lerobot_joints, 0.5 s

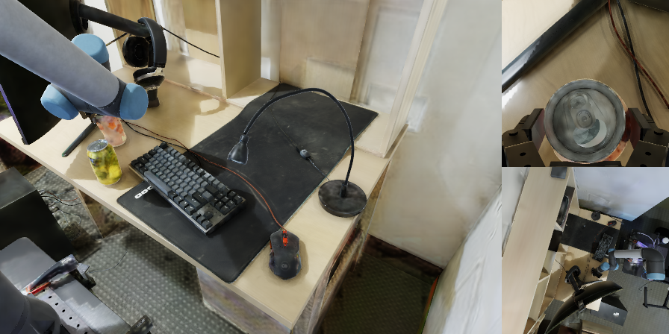R joints -162 -66 117 -161 -67 -48, 490 403 106, 17 47 -86, 94 -34 0, 61. Camera 67 -464 627, 60 46 -65, 59 -81 -2
{"j1.pos": -162.0, "j2.pos": -65.7, "j3.pos": 116.9, "j4.pos": -160.8, "j5.pos": -66.6, "j6.pos": -47.9, "grip.pos": 72}

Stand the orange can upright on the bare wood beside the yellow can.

{"j1.pos": -162.3, "j2.pos": -70.9, "j3.pos": 118.1, "j4.pos": -156.5, "j5.pos": -66.6, "j6.pos": -48.1, "grip.pos": 71}
